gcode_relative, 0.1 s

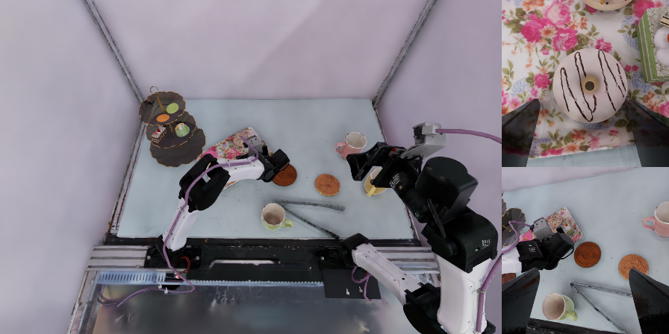R 156 -258 428, 94 20 -26, 12 -94 -31, 84. L 383 39 24, 74 42 -52, 46 -89 -5, 84. Camera -176 9 951, 51 2 -86, 1 -100 -2

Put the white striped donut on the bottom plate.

T2 G91 G1 X1.3 Y1.2 Z-2.2 A0.2 B0.1 C0.0 S83.8
